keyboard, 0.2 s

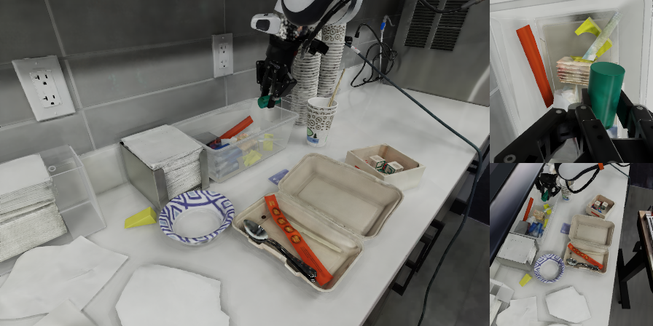R 65 264 727, -20 97 9, 58 20 -79, 30. Camera 431, 0 54 84, 100 -1 0

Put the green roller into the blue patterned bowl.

> a2 f1 s28 e2 l1 x30
